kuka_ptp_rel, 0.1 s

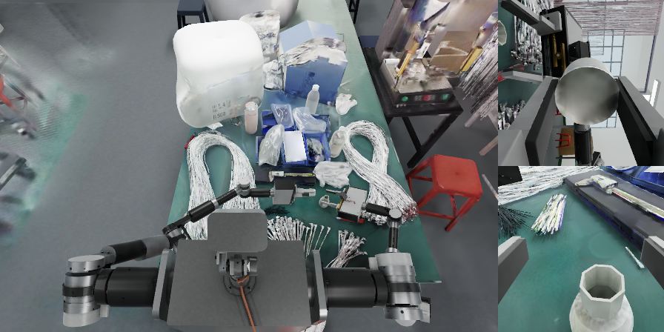R joints 100 -63 -78 -71 96 81 -85, 480 -377 89, 43 84 -31, 88 -48 -7, 61. L joints -117 -111 142 -49 -110 38 14, 464 -287 156, 1 -100 0, 0 0 100, 30. Camera -147 -21 1301, 55 0 -84, 1 -100 0

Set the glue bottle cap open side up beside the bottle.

R: PTP_REL {A1 2.93, A2 -0.89, A3 0.51, A4 3.91, A5 -0.08, A6 5.61, A7 -2.74}
R: GRIP(59.3)
L: GRIP(23.7)
